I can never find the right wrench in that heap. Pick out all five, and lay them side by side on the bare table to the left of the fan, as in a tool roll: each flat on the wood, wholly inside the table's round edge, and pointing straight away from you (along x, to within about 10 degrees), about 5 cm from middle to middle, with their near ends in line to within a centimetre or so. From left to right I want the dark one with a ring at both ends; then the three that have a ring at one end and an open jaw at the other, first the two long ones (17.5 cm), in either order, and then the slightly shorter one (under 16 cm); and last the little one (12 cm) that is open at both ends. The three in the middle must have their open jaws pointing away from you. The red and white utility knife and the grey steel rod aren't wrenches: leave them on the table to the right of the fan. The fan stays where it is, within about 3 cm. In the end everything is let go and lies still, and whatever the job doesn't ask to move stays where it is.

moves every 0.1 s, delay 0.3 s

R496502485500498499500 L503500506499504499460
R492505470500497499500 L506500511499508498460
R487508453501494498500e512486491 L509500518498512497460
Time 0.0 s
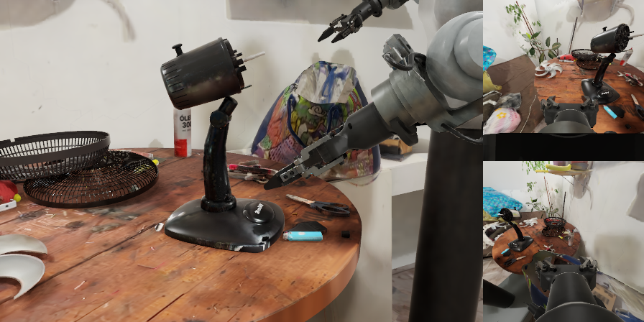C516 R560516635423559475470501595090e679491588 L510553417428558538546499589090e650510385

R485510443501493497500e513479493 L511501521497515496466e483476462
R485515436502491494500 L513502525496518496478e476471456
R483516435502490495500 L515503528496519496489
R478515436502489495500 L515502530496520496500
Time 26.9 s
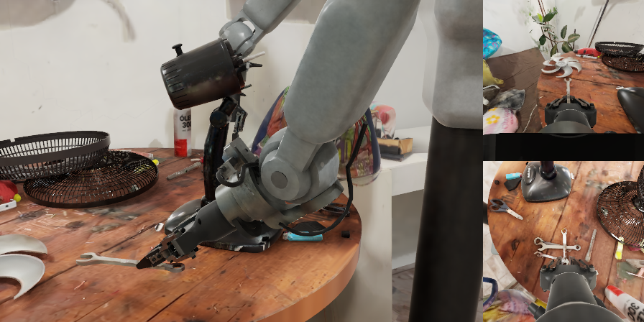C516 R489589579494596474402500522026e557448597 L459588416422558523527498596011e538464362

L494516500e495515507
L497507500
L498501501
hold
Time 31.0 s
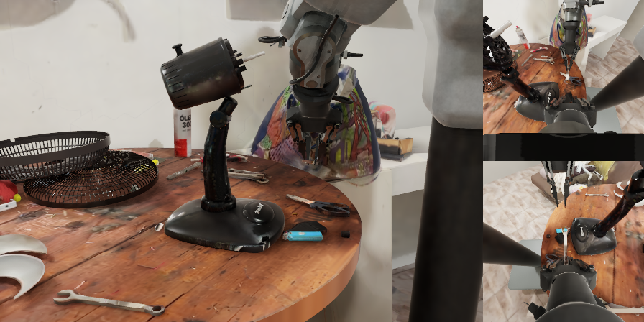C516 R537576509488589456403499524014e571445607 L532561474509581558599500484024e544456358

hold
hold
hold
L502506513
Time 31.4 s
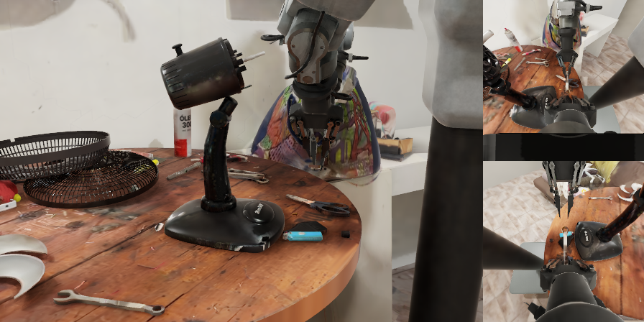C516 R539576504490588454403501523014e567448606 L534561478513582556598499478024e536455364

L505511527501500500500
L508516533502501500500
L508519535
L507519529501501499500
L505518523
L502516515
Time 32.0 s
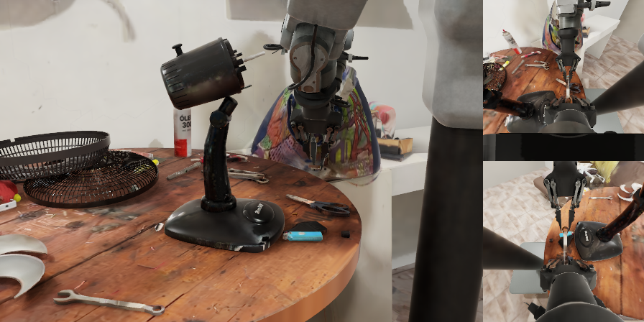C516 R539576504490588454403501523014e567448606 L536566489513581558598500478024e526457373

L502513510
L501507505500500500475
L500502502500500500475
L499500500501500500486
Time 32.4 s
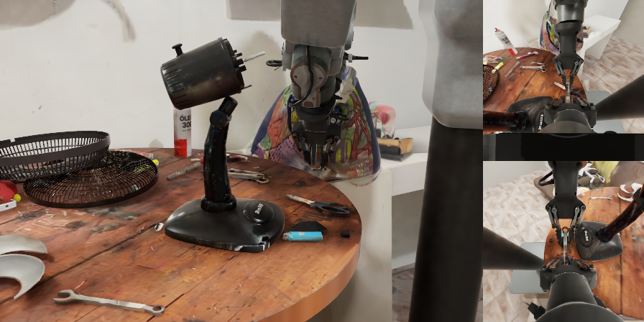C516 R539576504489588454403501523014e567448605 L538573497514580558597500477024e518462383

L500500500501500500488
L501500500500500500488
L501500500500500500488
hold
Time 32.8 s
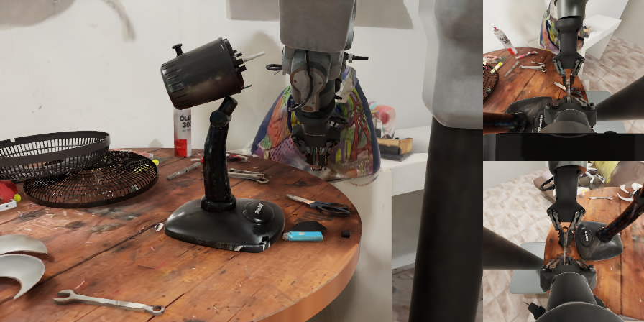C516 R539576504490588454403501523014e567448605 L538574498514580559597500477012e517463384

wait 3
R500500500500500500514
R500500500500500500513
R500500500500500500510
L498499501
L498499501
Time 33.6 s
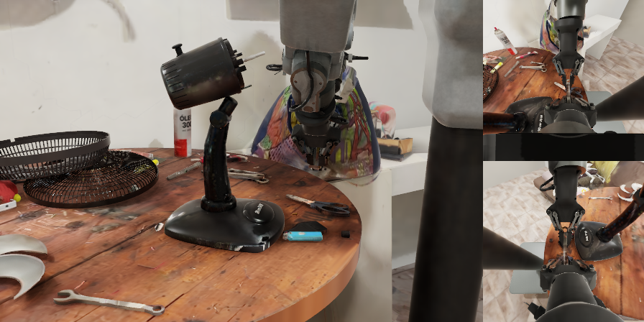C516 R539576504489588454403500523019e567448605 L538574498514580559597500477012e517463384

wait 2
R499489509501502500500
R498477519501504500500
R483475537502515500500 L494499486501493499490
R470480550504525500500 L488498471502487499490
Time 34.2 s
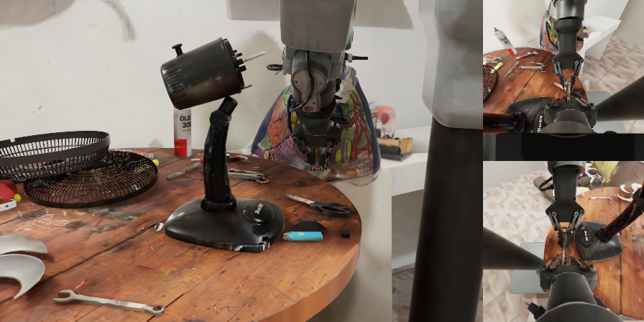C516 R539576505490588454403501523025e569448606 L538574498514580559597500477012e518463383

R461491553504531500500 L484498455504480499490
R459500551503532499500e516497506 L481495448505476500490
R458507549504532497496e498495498 L477497443505474499490
R459511549505531497500 L474496445506473500490
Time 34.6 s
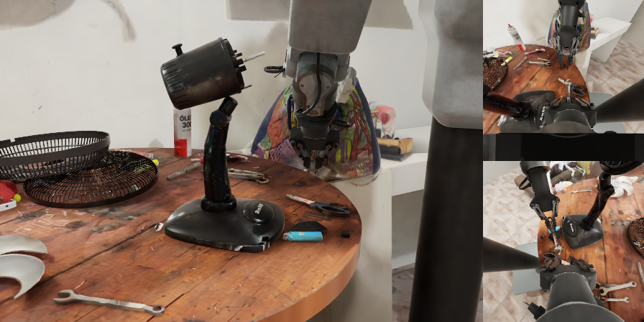C516 R532569520481590462412501547025e582443612 L533573490506578562600500491012e526463373

R461514544504531496500 L467499445506471501490
R464517543503531495500e475501489 L465500448506471502490
R464519540503530495500e470500485 L458503452505471503490
R467521541504530494500 L454505455504470503490
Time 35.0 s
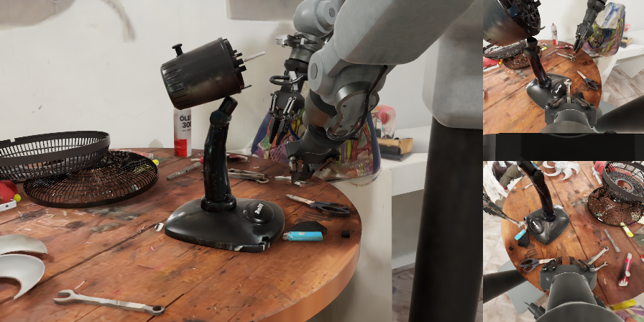C516 R516572541471593479444501583022e583443613 L522572467480573566595500530012e555464351

R471521535503528493500 L449509463504471503490
R473520530501525494500 L446512470504473503490
R477518524501521495500 L443517480502476503490
R483518522501519495500 L442520486501477503490
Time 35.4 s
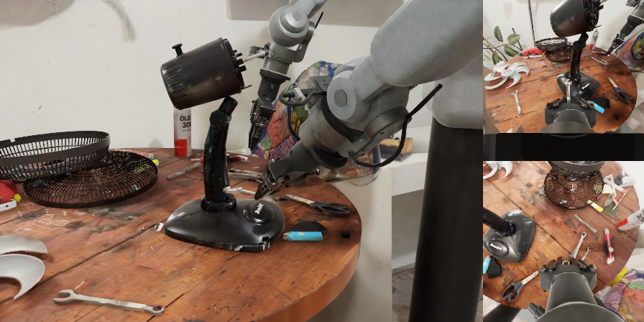C516 R503579558474596496487501599022e573445608 L503572448449566555573500568012e569466347

R487514515500514496500 L445525492501480504490
R490511512500511497500 L449531492501481504490
R494506506500506499500 L460536493500486502490
R497502502 L468536495499490502490
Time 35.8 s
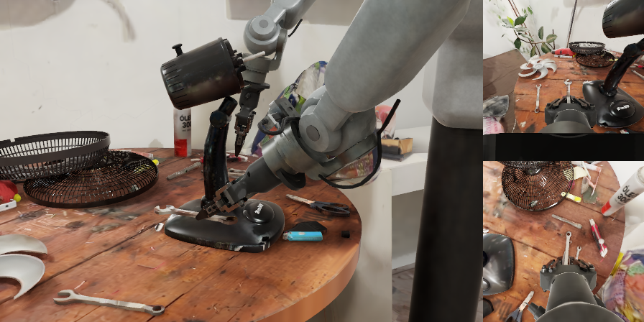C516 R495586567481598503517500598022e564450604 L478579441429560535543498590012e547467355

L479534494499493502490e470517532
L487530497499496501490e476514528
L493524497
Re504507504 L496517498
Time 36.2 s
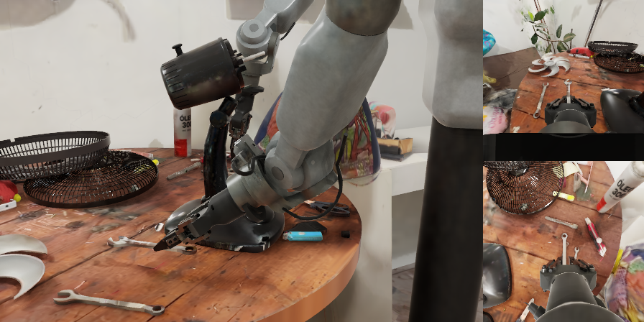C516 R494589570483599504525500597022e562452603 L462592439421557521524499597012e530475369

Re504507504 L499509499
L500504500e496500505
Le497498503
hold
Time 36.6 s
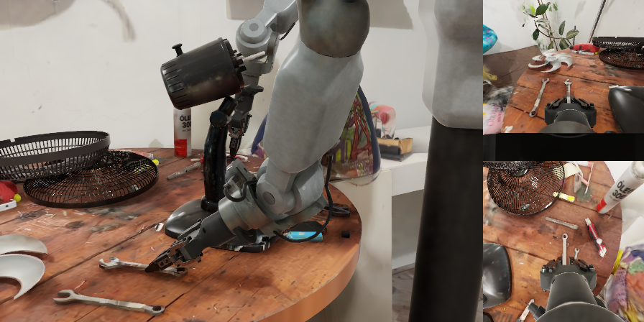C516 R493588570483598504524500597022e563452603 L459600438420557518522500598012e524480377

hold
hold
hold
hold
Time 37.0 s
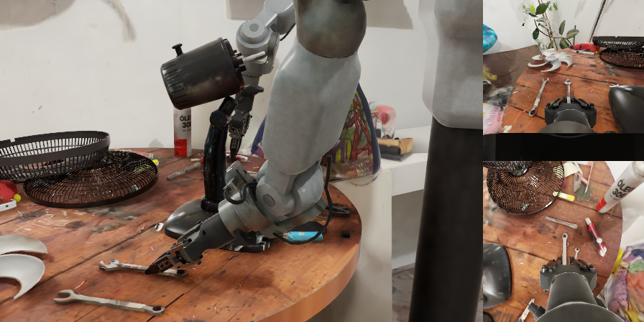C516 R493589570483599504525500597022e563453603 L459601439420557518522500598012e523480378

R498511500 L500500500500500500514
R496521500 L500500500500500500514
R498524499 L502489500500500500512
R498522499500501499500 L503479499
